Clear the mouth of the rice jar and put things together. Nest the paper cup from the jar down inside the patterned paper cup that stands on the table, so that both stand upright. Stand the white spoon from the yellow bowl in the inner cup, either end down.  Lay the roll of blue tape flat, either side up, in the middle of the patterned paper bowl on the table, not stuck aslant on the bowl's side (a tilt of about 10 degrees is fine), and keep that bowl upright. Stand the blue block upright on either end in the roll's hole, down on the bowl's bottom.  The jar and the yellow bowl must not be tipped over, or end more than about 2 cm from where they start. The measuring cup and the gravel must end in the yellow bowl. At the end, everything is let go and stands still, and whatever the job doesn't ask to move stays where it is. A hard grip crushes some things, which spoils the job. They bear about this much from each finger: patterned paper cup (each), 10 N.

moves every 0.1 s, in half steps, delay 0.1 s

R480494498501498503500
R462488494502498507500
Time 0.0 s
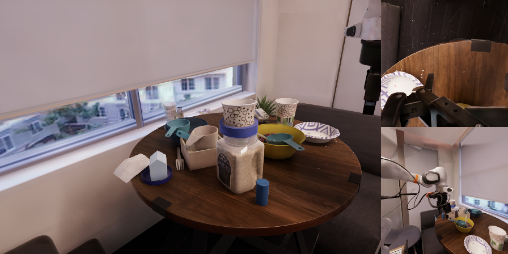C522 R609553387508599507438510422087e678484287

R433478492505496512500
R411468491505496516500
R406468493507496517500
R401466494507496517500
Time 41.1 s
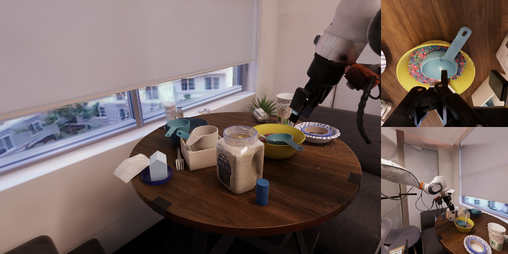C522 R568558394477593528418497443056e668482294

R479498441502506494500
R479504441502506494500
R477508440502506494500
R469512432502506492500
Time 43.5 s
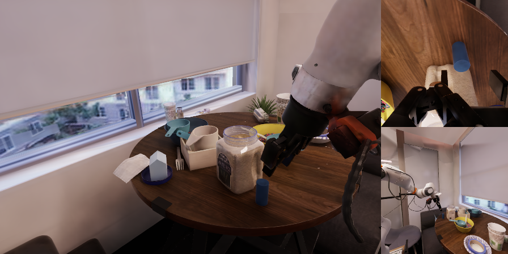C522 R538570354479593529418499443056e661482293

R490504505
R493502508
R493500508
R495500509
R495500509
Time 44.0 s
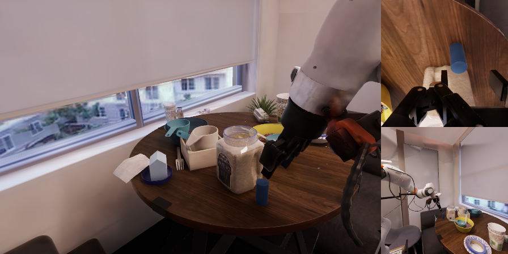C522 R538570353479593530418499443056e660482293

R496502507
R496502505
hold
hold
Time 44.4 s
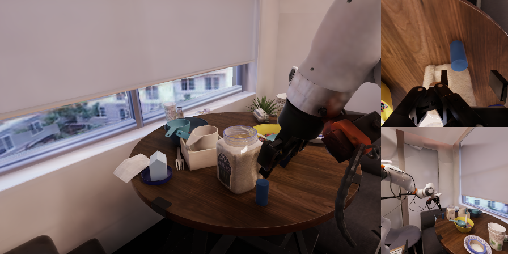C522 R537570354479593531417500444056e659481294

hold
R504498501
R504498501
R506498502
R506498502
R506500502
R506500502
R504498499
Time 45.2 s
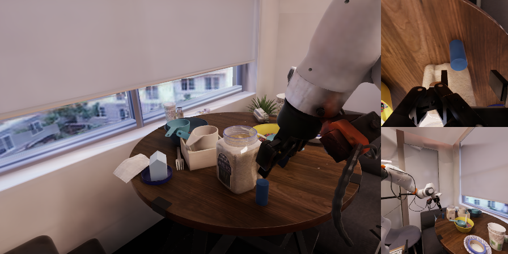C522 R537570354479593531417500445056e659481294

R504498499
R504498499
R504498499
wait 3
R500518506
R498538514
R493562521
R485580527
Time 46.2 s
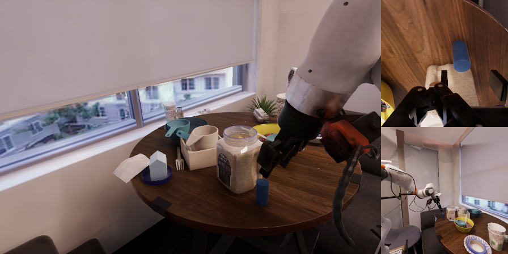C522 R538572355481593531417502445056e658481295

R476584524
R472578521498500506500
R472566514498500508500
R474554509498498508500
